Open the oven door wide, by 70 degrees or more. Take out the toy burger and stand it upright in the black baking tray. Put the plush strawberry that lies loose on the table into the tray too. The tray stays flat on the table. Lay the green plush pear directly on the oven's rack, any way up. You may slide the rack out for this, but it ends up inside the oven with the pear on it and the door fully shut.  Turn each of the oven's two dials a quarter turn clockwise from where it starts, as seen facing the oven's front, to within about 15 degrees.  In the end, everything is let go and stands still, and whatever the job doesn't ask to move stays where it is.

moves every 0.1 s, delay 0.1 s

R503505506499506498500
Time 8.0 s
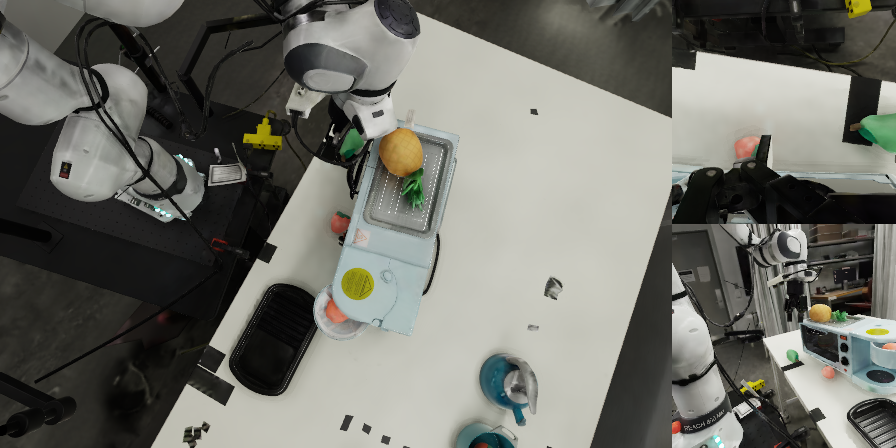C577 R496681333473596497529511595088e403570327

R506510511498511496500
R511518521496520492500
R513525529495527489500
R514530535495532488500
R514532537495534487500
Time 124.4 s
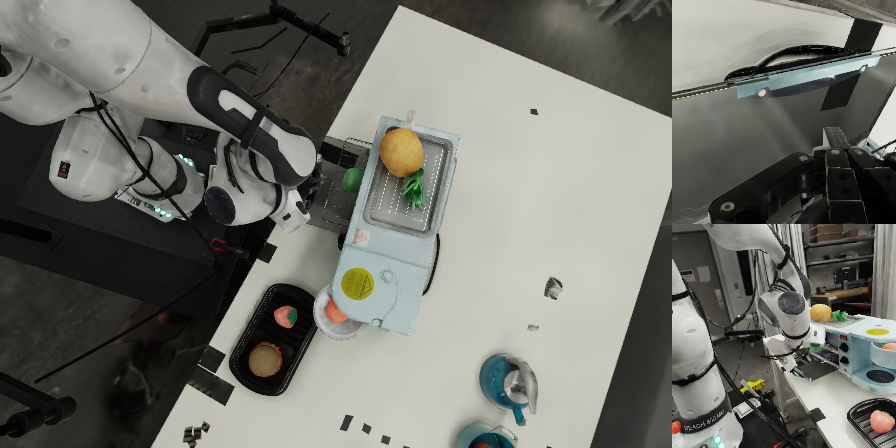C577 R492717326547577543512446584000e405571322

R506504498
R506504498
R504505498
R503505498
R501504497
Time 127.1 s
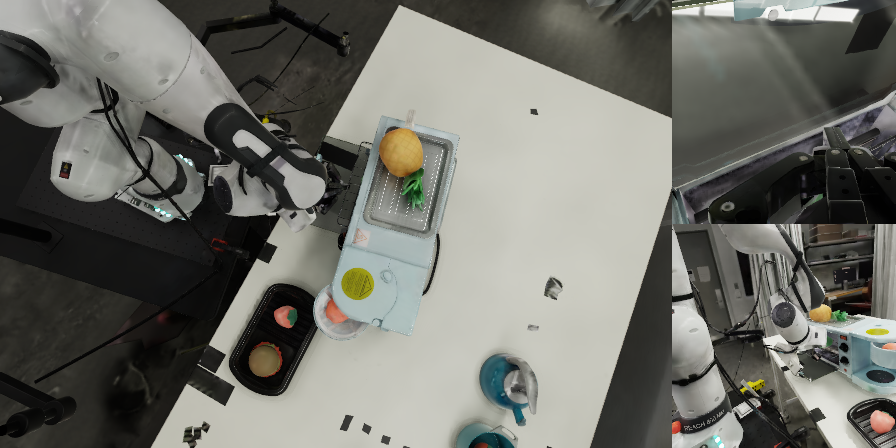C577 R507718321565570529515452586000e416573320

R526499494500502494500
R524498494501501495500
R523498494501501495500
R523497494501501495500
R522497494501501495500
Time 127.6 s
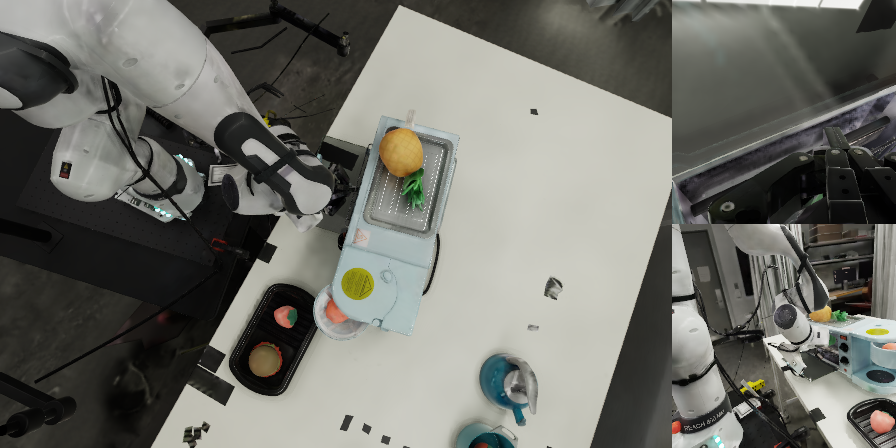C577 R512718320568569526515452587000e419574320

R522497494501501496500
R522497493501500496500
R519496494501500496500
R516496494501500497500
R513496495501500497500
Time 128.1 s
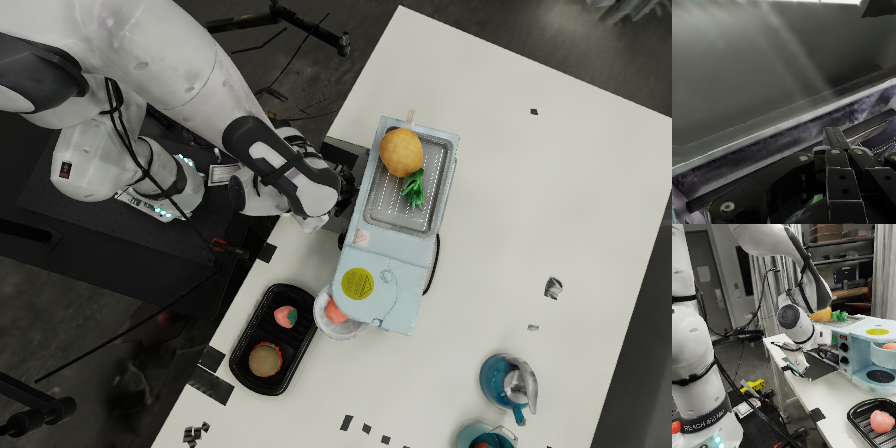C577 R515719319568568525515452587000e422575319

R511496495501500497500
R511496496501500497500
R511496496501500497500
R510496496501500497500
R508497496501500497500
R505497497
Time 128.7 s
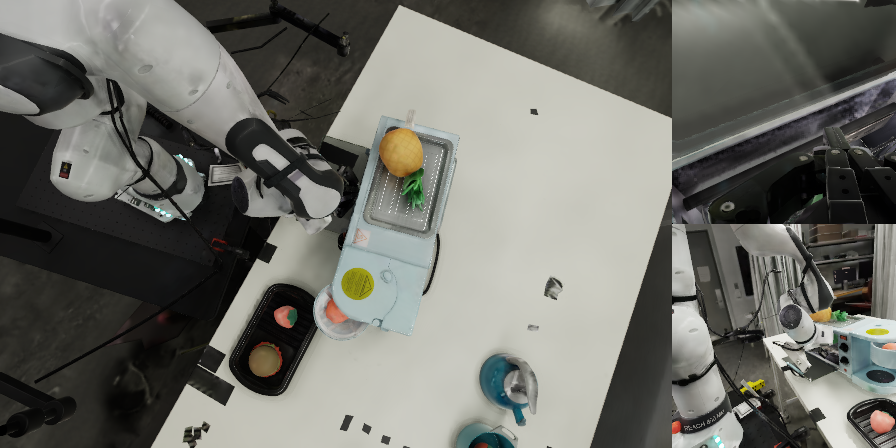C577 R517718318569567526515452586000e423576319

R502498498
hold
hold
hold
hold
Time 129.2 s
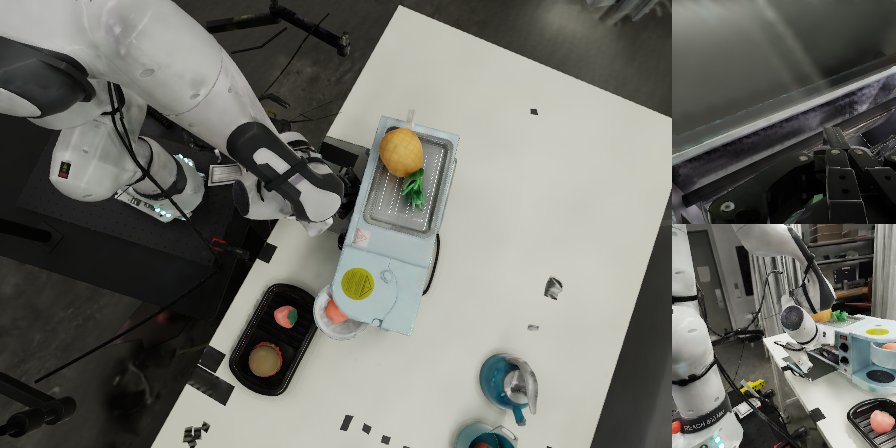C577 R518718318570566526514451586000e423576318

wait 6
R488496500
R477494501
R459492496499497499500
R442491492497494499500
R429495480494486499500
R422499471491481498500
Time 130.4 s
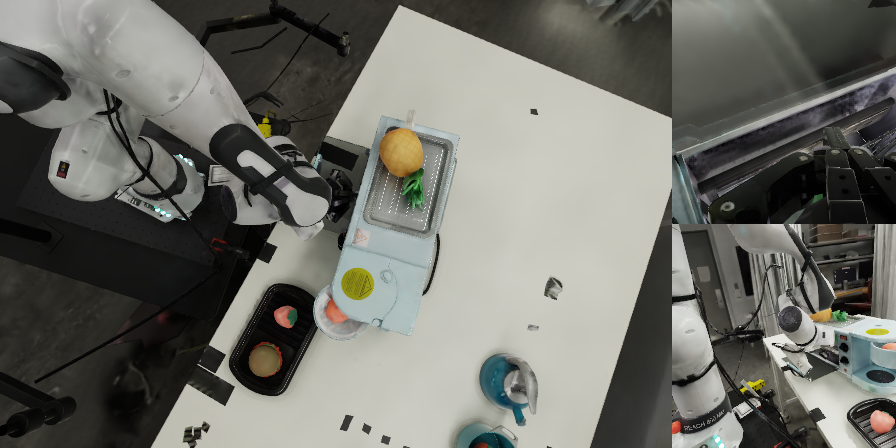C577 R511716315571565527510452587000e418574318

R421502463489476497500
R423505459488474496500
R426507459488473495500
R430509460488472495500
R445516471490476496500
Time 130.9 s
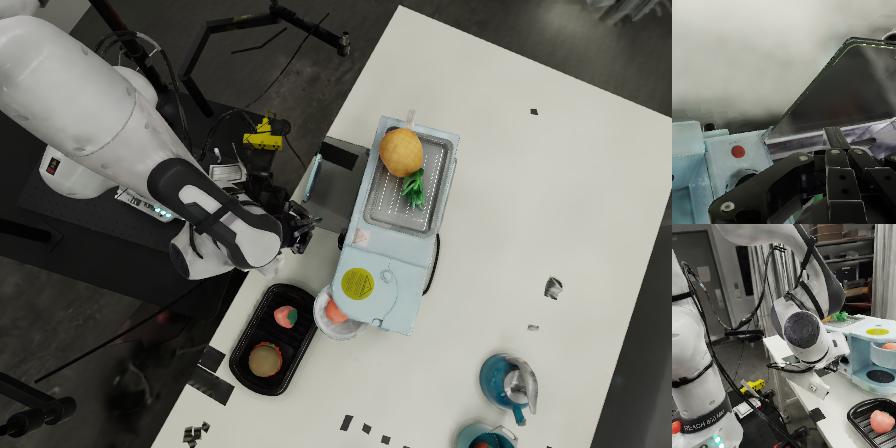C577 R487716297564566539480466592000e406571314

R459522481492480497500
R481533500495487500500
R497542513497491502500
R508543521499494503500
R515541525499496503500
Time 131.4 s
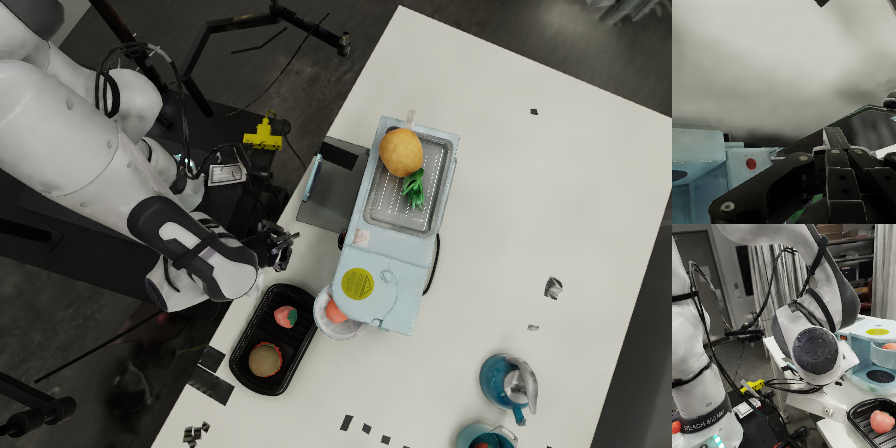C577 R476720291561566544462476589000e407573309

R516537525500497504500
R514532523500498504500
R510527518499498504500
R507524513499499503500
R502520511499499503500
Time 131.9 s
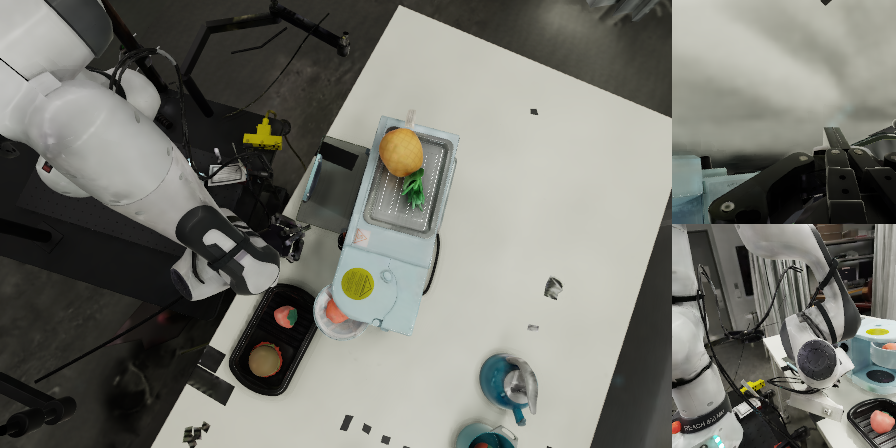C577 R482728297560566545460475588000e418576305

R500517512499498503500
R498514511499498504500
R498513510499498503500
R498512509499499503500
R498512509499499503500
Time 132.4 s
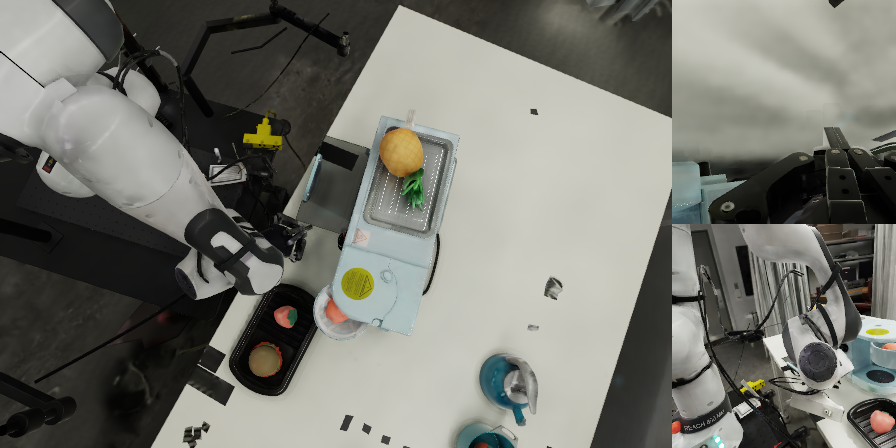C577 R482730298560566545460475588000e421577304

R498511508499499503500
R497509505499499503500
R498506501
R499503497
R499500496
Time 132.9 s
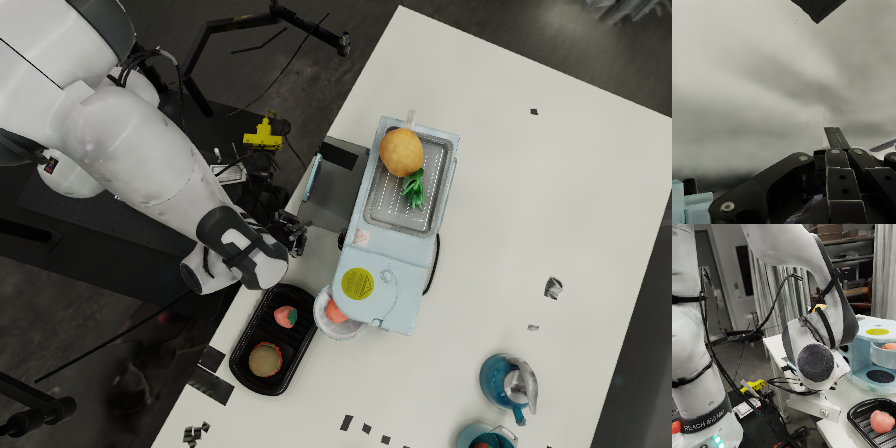C577 R482733301557568546459474588000e423578304

R500499497
R499498497
R499498498
R500498499
R500498499
R500498499
R500498499
R500498499
R500498499
R500498499
R500498499
R501495500
R501492501
R503484502
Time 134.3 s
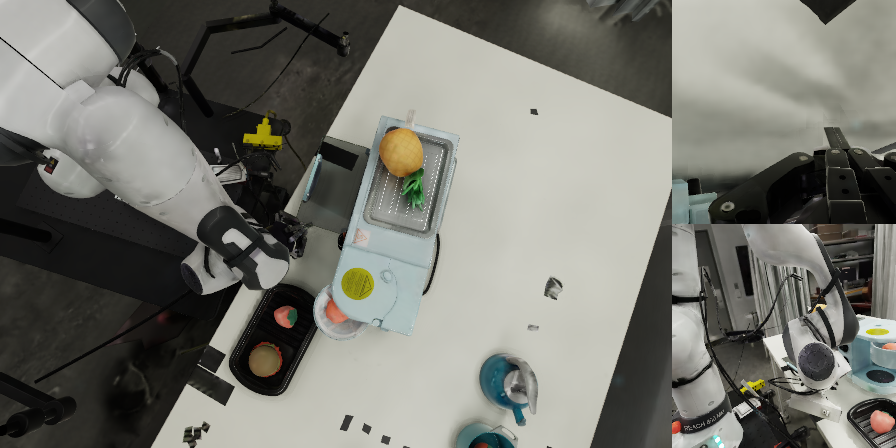C577 R482733300557568546459475588000e423578305

R504478504
R506470505
R506464507
R509460508
R510458508
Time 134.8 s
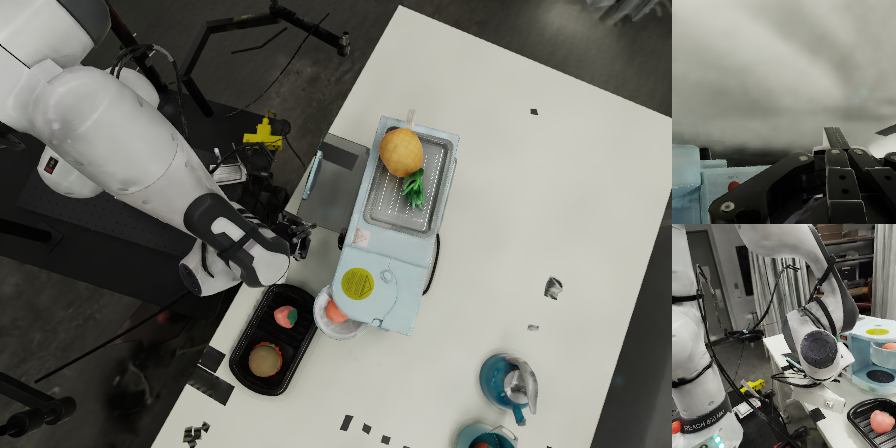C577 R486725298559568544460477589000e417575308

R512459510
R512462512
R510469514
R510474517502498502500
R505484519502497502500
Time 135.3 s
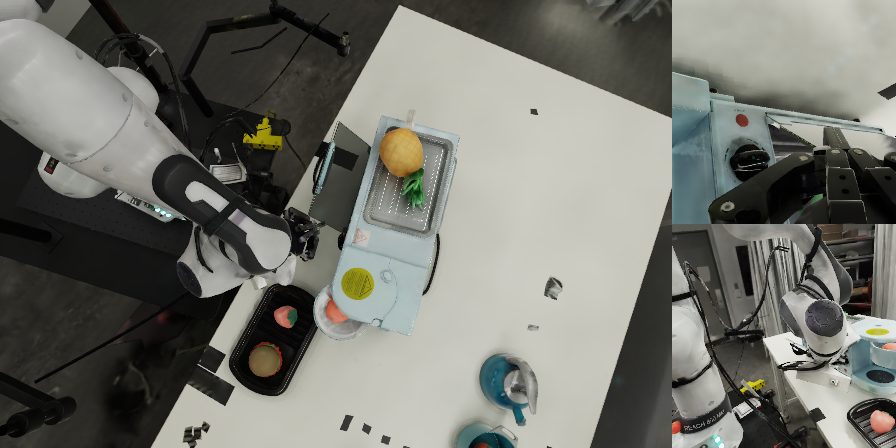C577 R492712296560568543461477589000e406571314

R500493515502498503500
R496500511501498503500
R494503509501498504500
R493504509501498504500
R494503509501498503500
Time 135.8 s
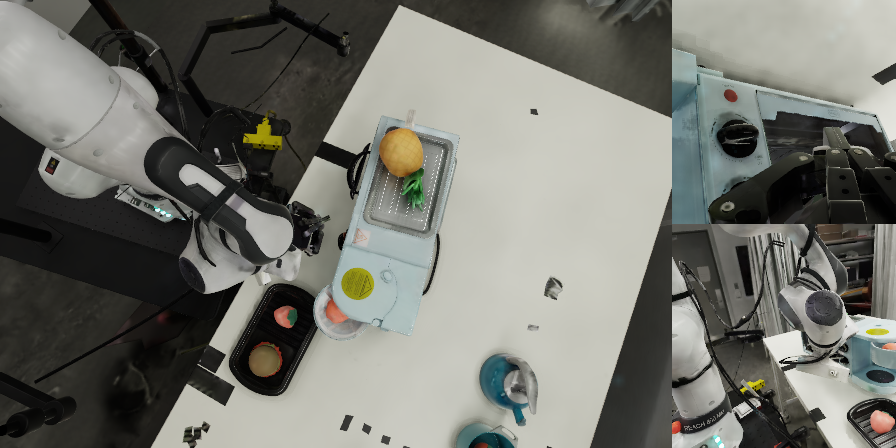C577 R494708298559567544460477589000e403571316

R495502508
R497501506
R499500503
hold
hold
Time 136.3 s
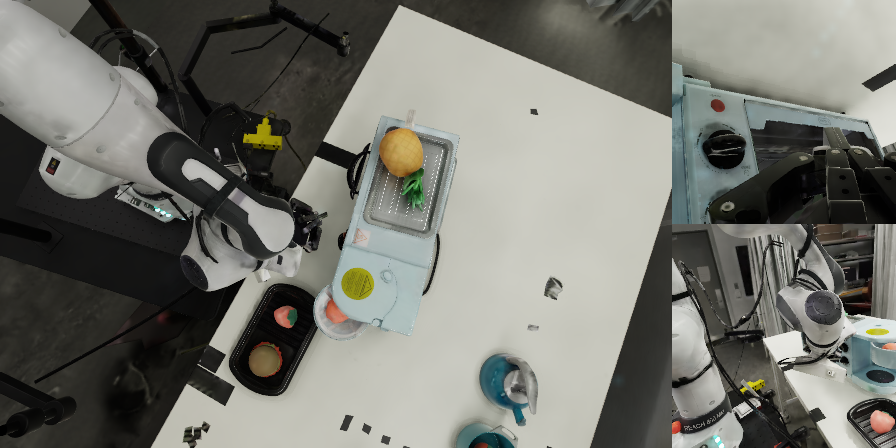C577 R492709300557568546459475588000e402571316

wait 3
R491494496
R483489492500500498500
R470476484500500495540
R460465477500501493540
R455453475501501491540
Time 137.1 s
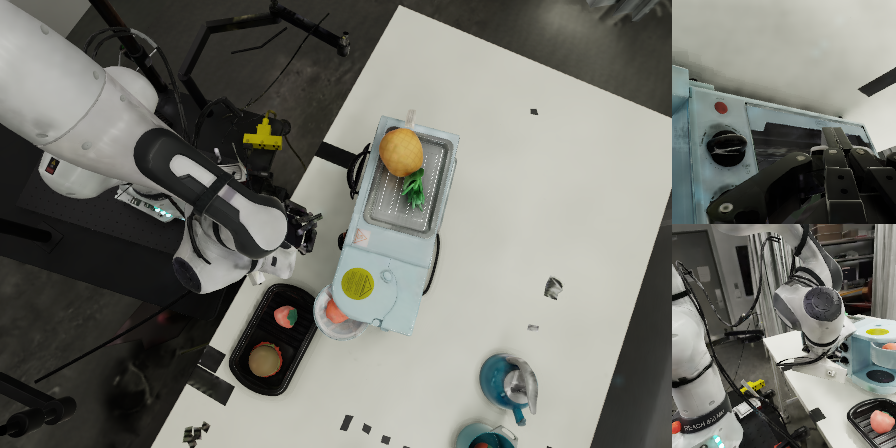C577 R488707298556569545458477588007e397570318

R454445476502501489540
R459448482502500489540
R465453486502500490540
R477468494502500492540
R488480500503500495535
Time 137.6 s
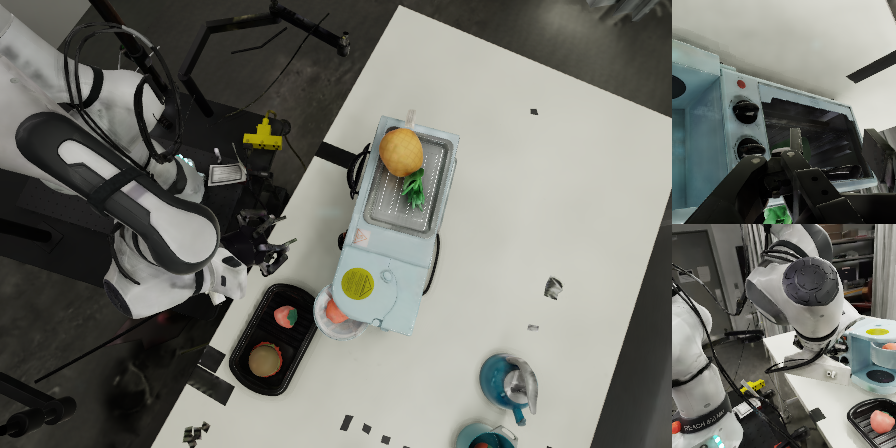C577 R473692288562565544457481588054e377572328

R494490503503500497526
R497495504503499498517
R497497502503499498507
R498497501503499498500
R498497500
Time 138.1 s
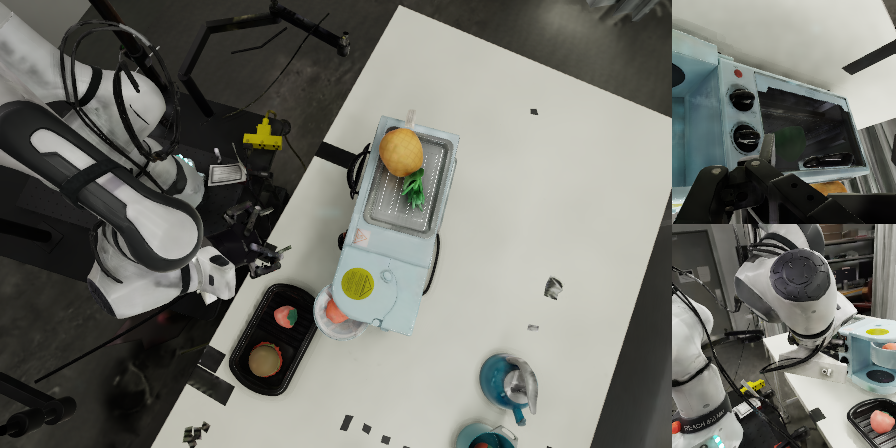C577 R471689288564563545456482588084e372573332

R498498498
R499499498
R500500498
R501500498
R501500498
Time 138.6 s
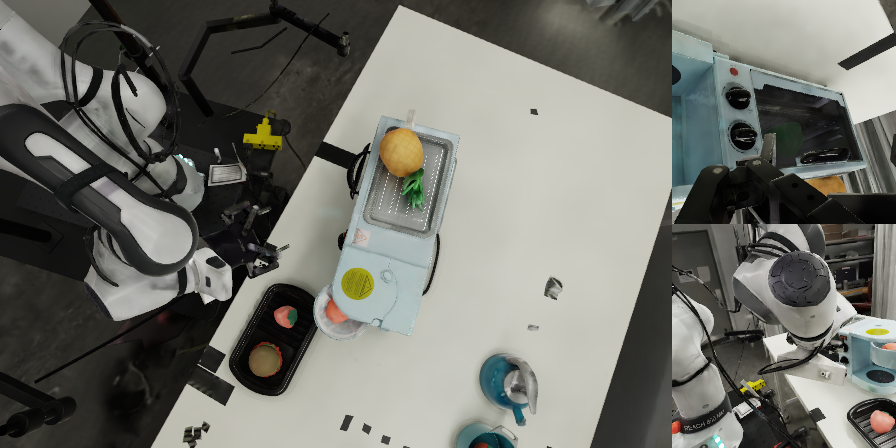C577 R471689289564561546456480588083e372573332

R501500498
R501500498
R501501498
hold
hold
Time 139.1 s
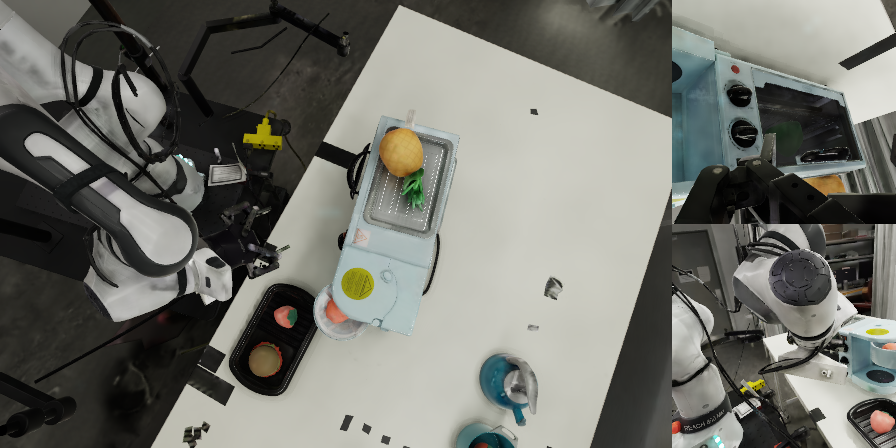C577 R471688288564561546456481588083e373573332

hold
hold
hold
hold
hold
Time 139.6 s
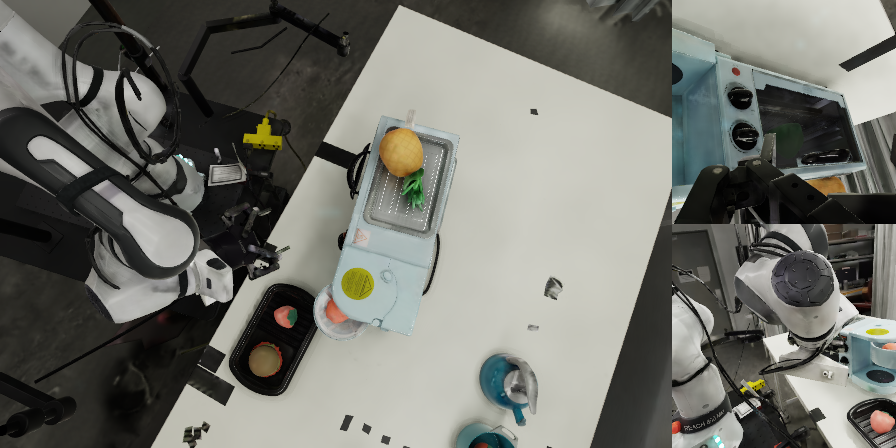C577 R471689288564561546456481587083e373573332

hold
hold
hold
hold
hold
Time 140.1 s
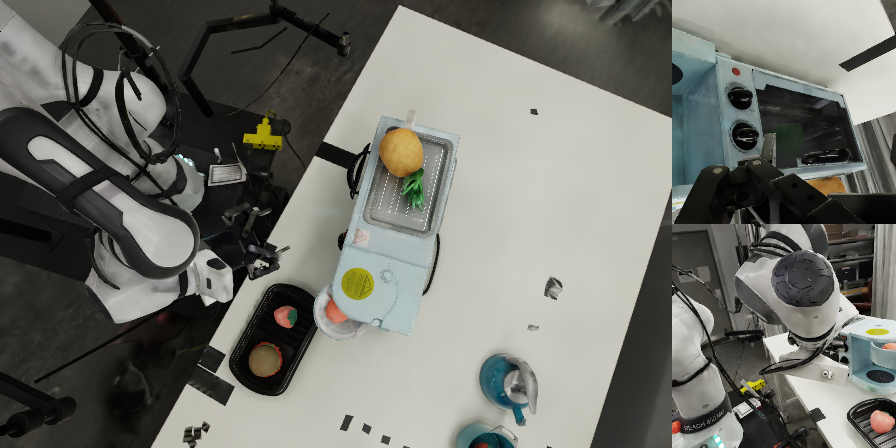C577 R471689288564561546456481587083e373573332

hold
hold
hold
hold
hold
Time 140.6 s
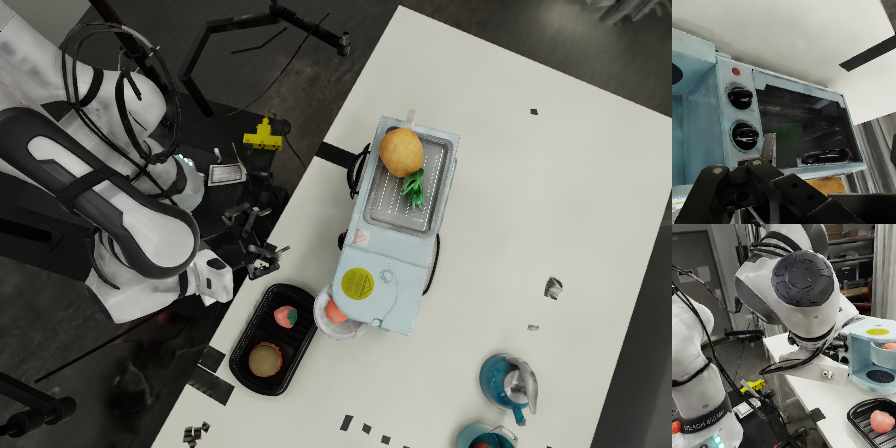C577 R471689288564561546456481587083e373573332

done
